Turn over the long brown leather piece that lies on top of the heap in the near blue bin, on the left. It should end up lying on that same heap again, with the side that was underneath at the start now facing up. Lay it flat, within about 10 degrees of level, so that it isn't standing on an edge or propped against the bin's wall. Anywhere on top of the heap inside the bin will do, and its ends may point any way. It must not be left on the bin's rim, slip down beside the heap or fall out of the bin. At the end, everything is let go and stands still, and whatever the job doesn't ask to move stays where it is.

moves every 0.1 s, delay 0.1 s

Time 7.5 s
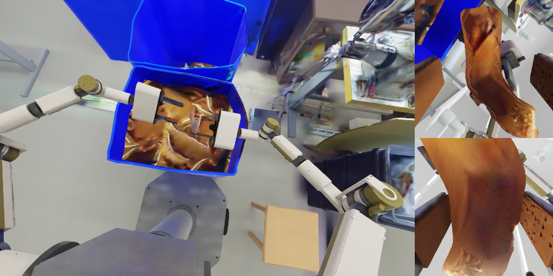C574 R487654309405471509480539410058 L474661321593533484536425556073

L529510491
L528509491
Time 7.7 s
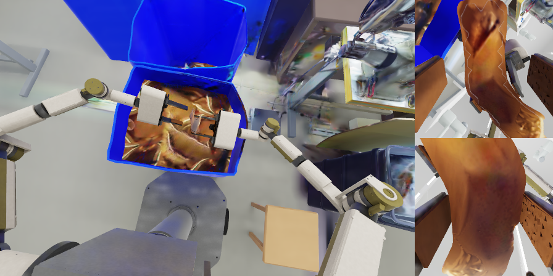C574 R487654309405471509480539410058 L479663319593533483537425555070

L523508493
L515506496
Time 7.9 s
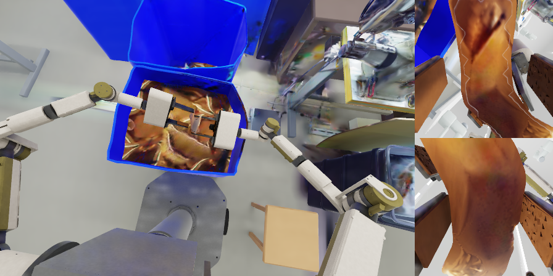C574 R487654309405471509480539410058 L484665318593533483537425555069

L509504497
L504502499500500501473
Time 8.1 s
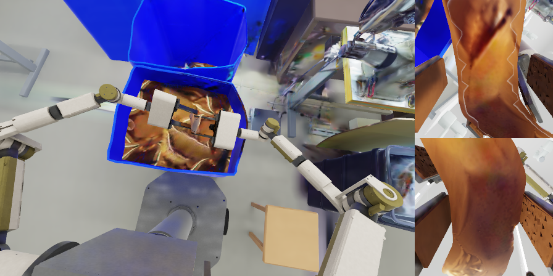C574 R487654309405471509480539410058 L487666317593533483537425555069

L501500500500500501473
L500499499500500500489
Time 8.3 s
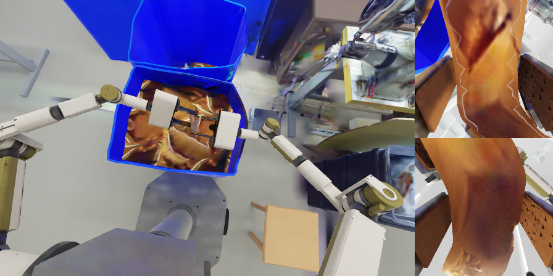C574 R487655309405471509480539410058 L488666317593534483537425555051

L500500500500500500493
L500500500500500500494
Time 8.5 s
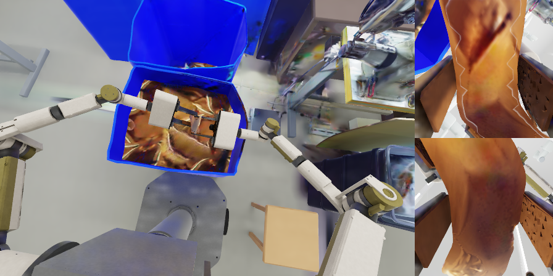C574 R487655309405471509480539410058 L488666317593534483537425555049

L500500500500500500494
L500500500500500500504
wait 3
R500500500500500500527
R500500500500500500527
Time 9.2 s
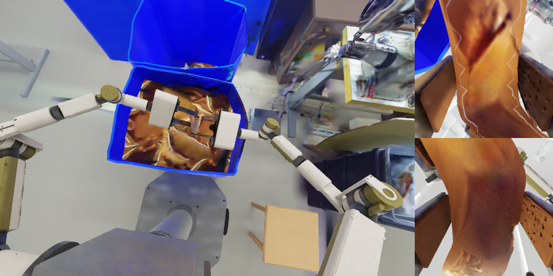C574 R487655309405471509480539410066 L488666317593534483537425555049

R500500500500500500511
hold
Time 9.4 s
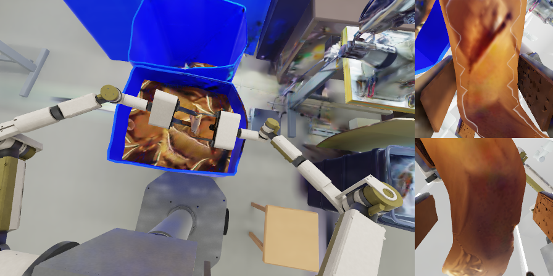C574 R487655309405471509480539410085 L488666317593534483537425555049

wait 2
R508502499 L497500500
R515504499 L494499501
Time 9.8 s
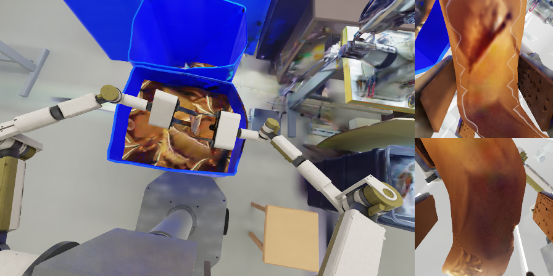C574 R487654309405471509480539410085 L488666317593534483537425555049

R532507498 L482501506501500510500
R545509497 L471504511502499521500
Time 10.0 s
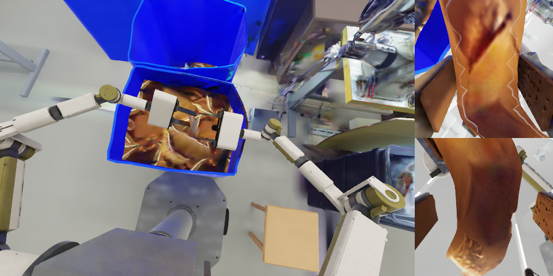C574 R491655308405471508480539410085 L485667317591537483540427555049

R547504498 L461512519505498527500
R542496498 L455520523506498531500
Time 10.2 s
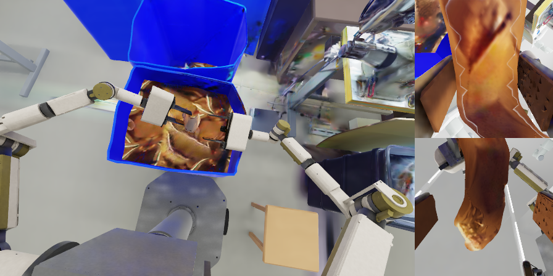C574 R501656307405471508480539410085 L478669320584553484552434555049

R531493499 L454529525506498532500
R521492499 L455534526505498530500
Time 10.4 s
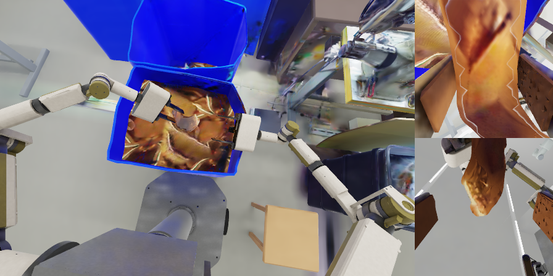C574 R509655307405471509480539410085 L468674325569572488565446553049

R510494499 L458540525504498528500
R503498500 L461543524504498527500
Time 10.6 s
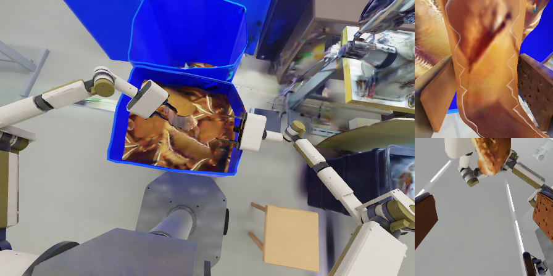C574 R513654307405471509479539410085 L458682331551585492575460552049

L466547521504499527500
L469550519503499526500
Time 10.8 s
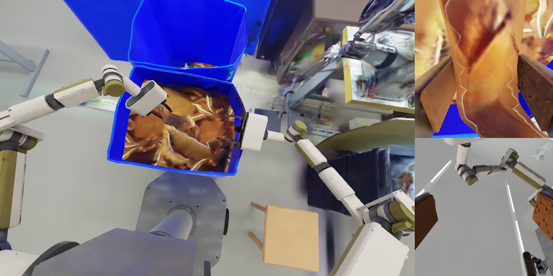C574 R513654307405471509479539410085 L449692336532594495581475552049

L474554515503499523500
L478555514502499520500
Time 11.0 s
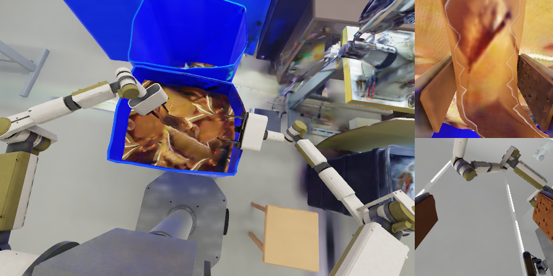C574 R513654307405471509479539410085 L442703341514599498584489553049

L485552508501499510500
L491547505
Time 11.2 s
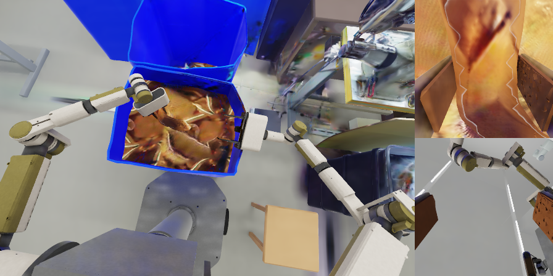C574 R513654307405471509479539410085 L437714343502600500584498554049

L493538502
L496530501
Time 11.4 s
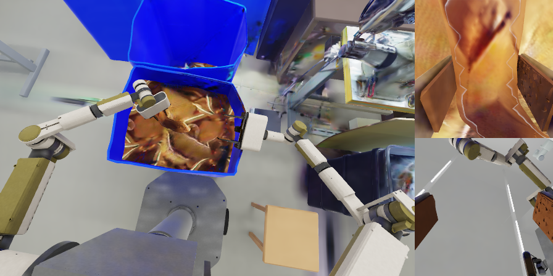C574 R513654307405471509479539410085 L435723345501600500584499554049

L499520500
L500513499
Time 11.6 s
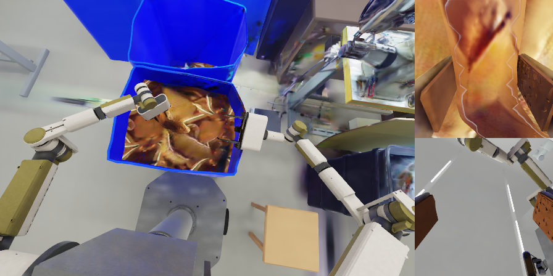C574 R513654307405471509479539410085 L435729345501600500584499554049

L500506499
hold
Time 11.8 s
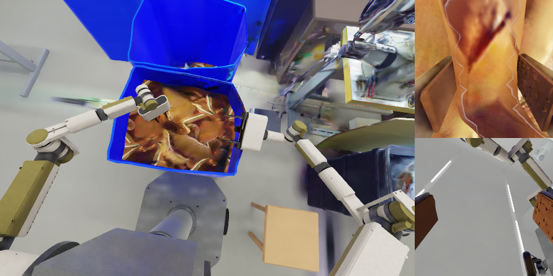C574 R513654307405471509479539410085 L435731345501600500584499554049

hold
hold
L500500500500500500518
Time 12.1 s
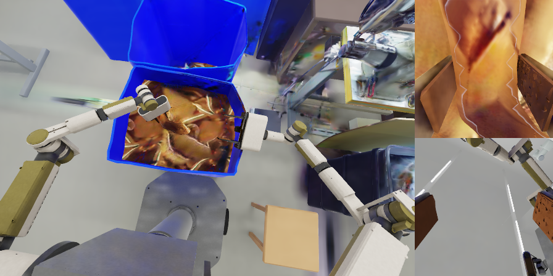C574 R513654307405471509479539410085 L435731345501600500584499554049

L500500500500500500518
L500500500500500500507
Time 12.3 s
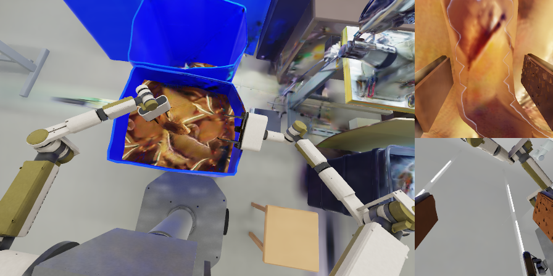C574 R513654307405471509479539410085 L435731345501600500584499554062

hold
hold
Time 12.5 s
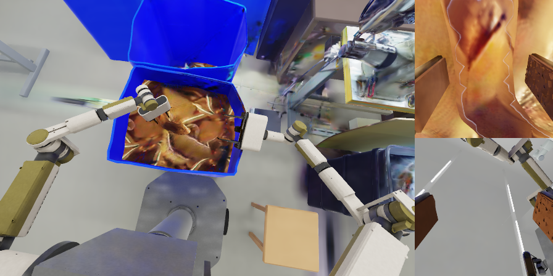C574 R513654307405471509479539410085 L435731345501600500584499554066

hold
L500492500500500500518
L500485500500500500518
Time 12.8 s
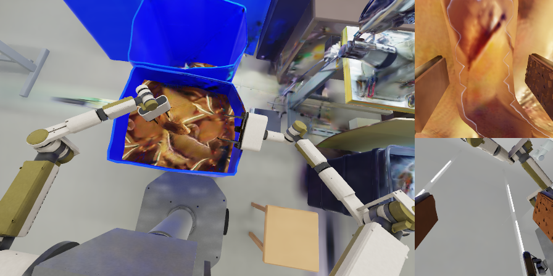C574 R513654307405471509479539410085 L435731344501600500584499554072

L501466501500500500505
L500451501
